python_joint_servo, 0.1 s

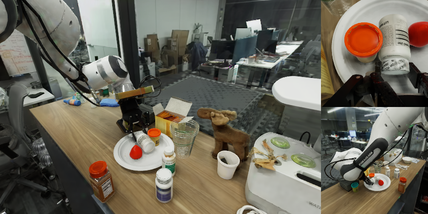R joints 11 53 10 -79 -41 100 -38, 631 74 26, -17 -62 -76, -97 26 0, 40. Camera 304 -346 423, 65 61 -45, 68 -74 -2
arm.servo_j([0.192, 0.933, 0.181, -1.375, -0.720, 1.746, -0.659])
arm.gripper.move(0.040)

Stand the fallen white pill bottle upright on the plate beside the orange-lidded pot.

arm.servo_j([0.197, 0.905, 0.190, -1.395, -0.712, 1.731, -0.654])
arm.gripper.move(0.000)
